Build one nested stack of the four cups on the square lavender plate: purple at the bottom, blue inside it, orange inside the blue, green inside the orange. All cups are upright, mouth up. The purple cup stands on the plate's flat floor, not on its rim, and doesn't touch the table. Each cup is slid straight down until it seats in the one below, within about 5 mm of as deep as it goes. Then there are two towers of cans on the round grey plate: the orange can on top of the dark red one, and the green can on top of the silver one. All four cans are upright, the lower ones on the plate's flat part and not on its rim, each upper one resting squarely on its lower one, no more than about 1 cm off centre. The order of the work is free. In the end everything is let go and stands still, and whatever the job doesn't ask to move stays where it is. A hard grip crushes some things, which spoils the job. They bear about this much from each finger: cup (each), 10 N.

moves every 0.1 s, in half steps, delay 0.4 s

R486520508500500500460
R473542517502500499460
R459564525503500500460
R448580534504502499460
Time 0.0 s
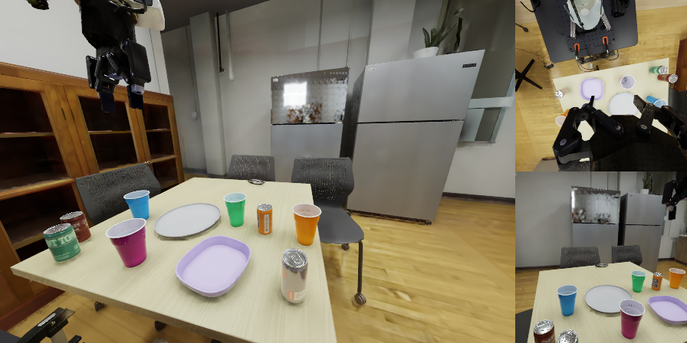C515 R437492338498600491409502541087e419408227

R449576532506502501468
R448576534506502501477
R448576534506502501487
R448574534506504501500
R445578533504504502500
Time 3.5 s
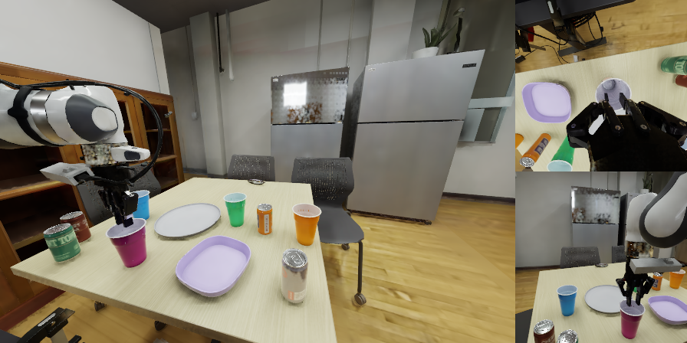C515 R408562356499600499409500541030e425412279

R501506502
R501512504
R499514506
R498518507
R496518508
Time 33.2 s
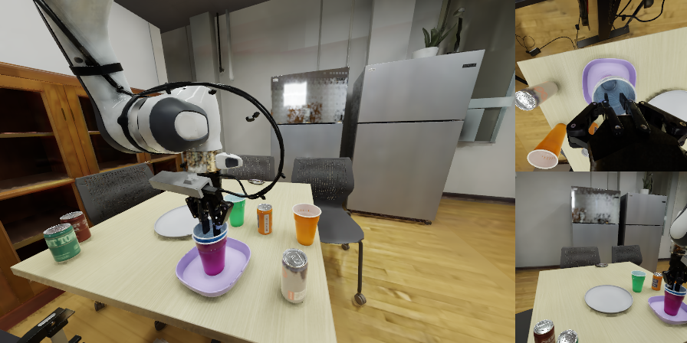C515 R471567348500600500409500542031e440414280

R499496498
R499468498
R498442497
R517414503
R534392502
R559404506
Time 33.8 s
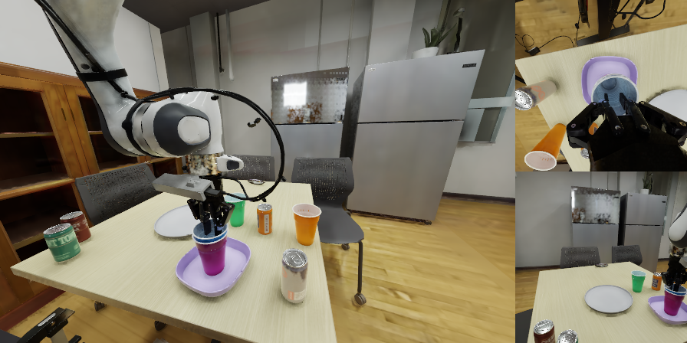C515 R471568349500600500409500542031e441415281

R580428508
R589454506
R592476510494500502500
R592486514494500502500
R590494521494500505500
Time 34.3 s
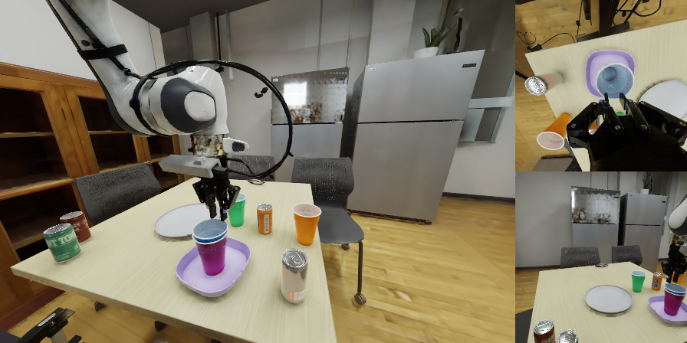C515 R477557354501600502409500542031e440412276

R592496524494500505500
R593496526494500505500
R593496526494500502500
R593494526494500502500
R592494527495500504500
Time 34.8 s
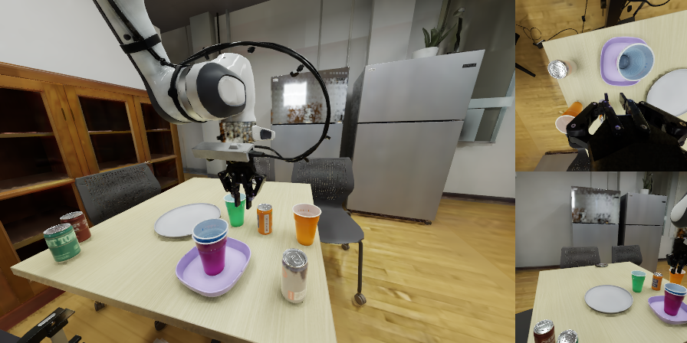C515 R494552357501600503409500542031e444414277

R592492527495500504500
R595492527495500504500
R595494527495500504500
R595494527494500505500
R595500527494500505500
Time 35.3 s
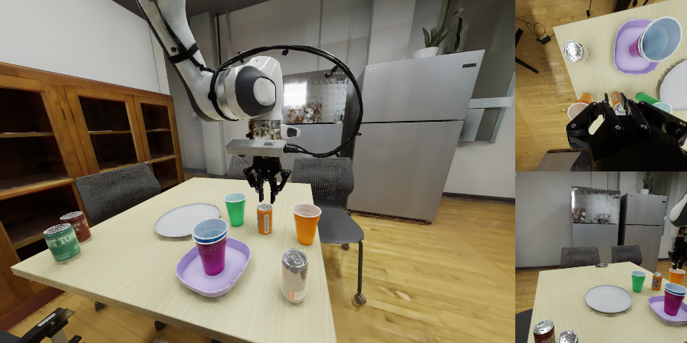C515 R511551363501600502409500542031e451419284

R593506528495500504500
R587510528495500504500
R567510520494500502500
R547522513494500502500
R528528507495500504500
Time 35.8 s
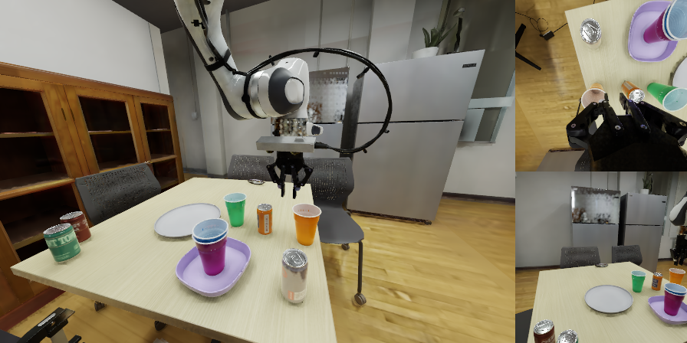C515 R528550369501600502409500542031e458426289

R517530503495500504500
R513526498
R513520498
R512514496
R510512497
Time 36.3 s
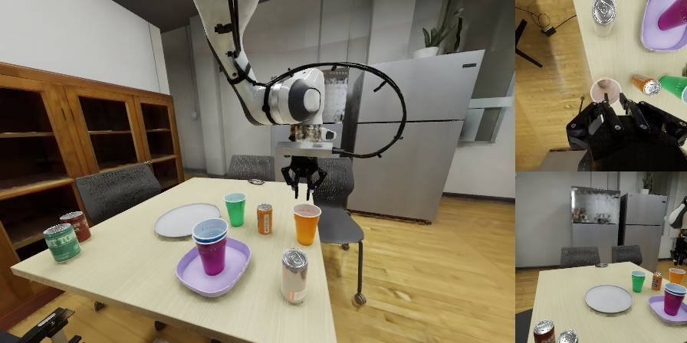C515 R538555373501600502409500542031e465434294

R510510497
R510510497
R510508497
R509502498
R506498498
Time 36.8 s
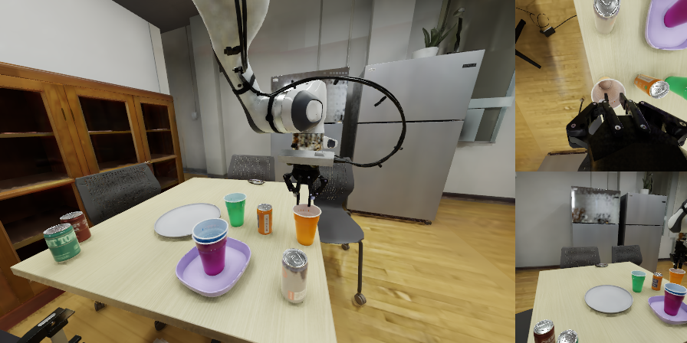C515 R539560373500600501409500542031e467438296

R506494498
R505492496
R505492496
R505492496
R502492496
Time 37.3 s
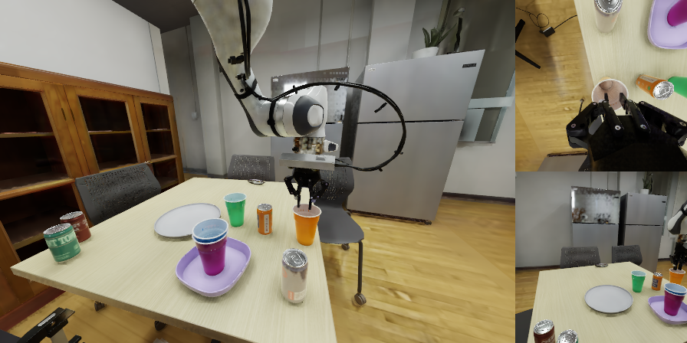C515 R540563373500600500409500542031e468440297

R502494496
R499496496
R498496494
R496498495
R496498495
R496498498
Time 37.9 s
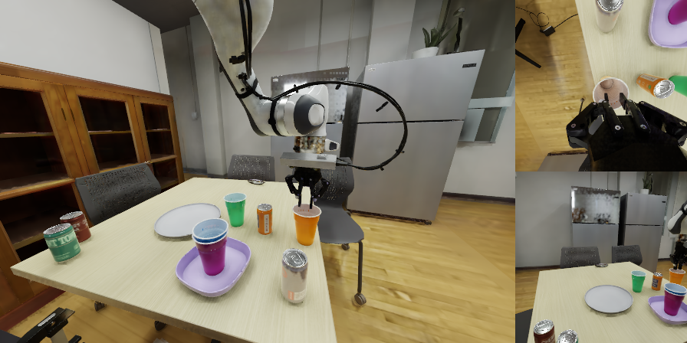C515 R541562373500600501409500542031e468440297

R497498500
R497498500
hold
hold
R503502500
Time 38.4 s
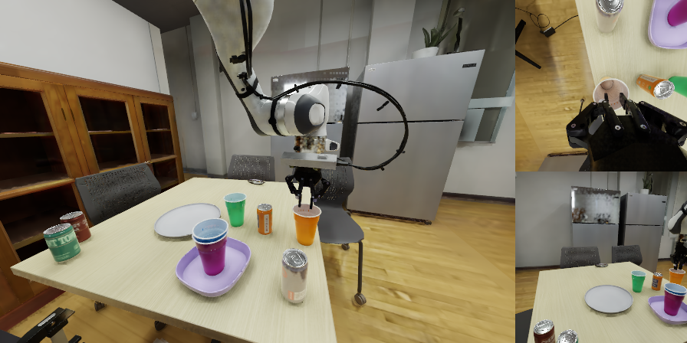C515 R541562373500600500409500542031e468440297

R506508501
R510512503
R511514504
R509520506
R510526507
R510528507
R510530507
R510530507
R510528507
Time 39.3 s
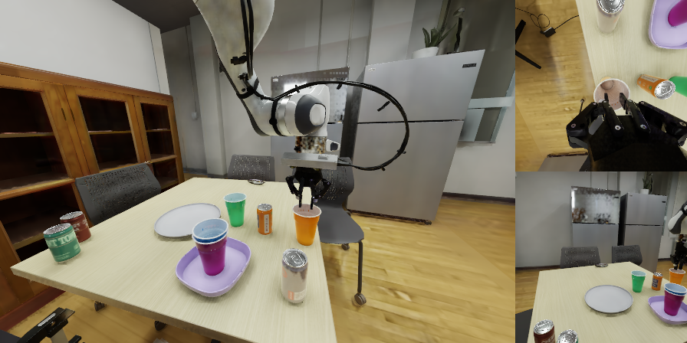C515 R541562373499600500409500542031e468441297

R510526507502500499523
R510524507502500499523
R510522507503500498520
R510520507503500498510
R512522509
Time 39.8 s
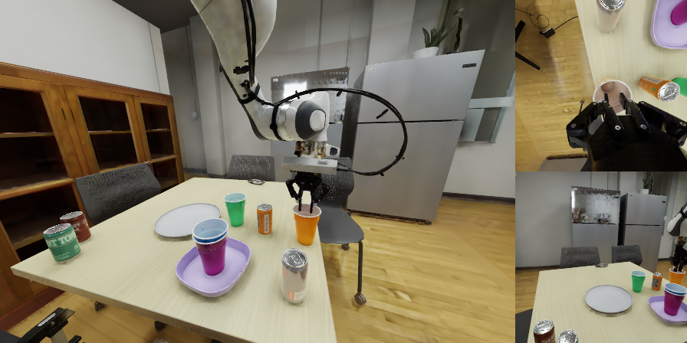C515 R541566372499600499409499542032e469443298

R512524509
R512528509
R510530507
R510528507
R510526507
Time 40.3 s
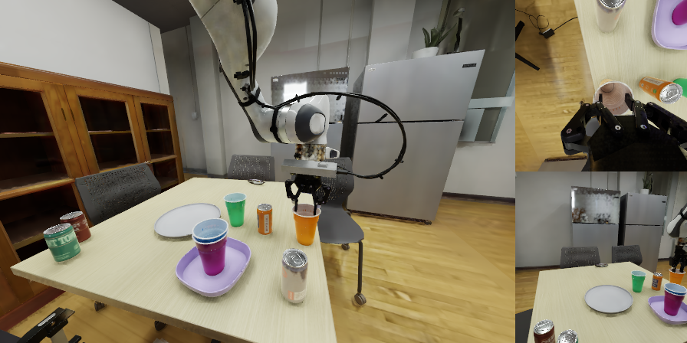C515 R541568372498600498409499542054e469444299

R510522507
R510520507
R509520506
R509520506
R506518505
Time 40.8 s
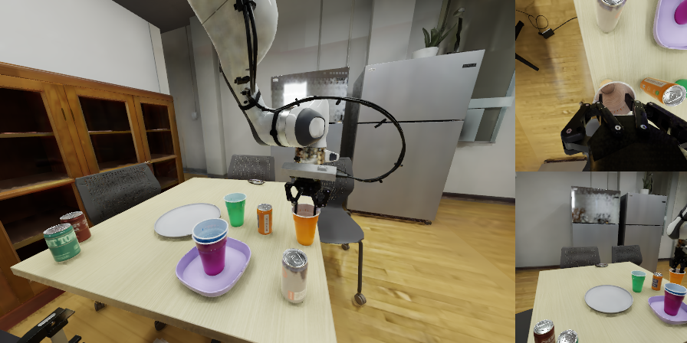C515 R541570372498600498409499542054e470445299

R500500500500500500500
R500500500
hold
hold
R497474500
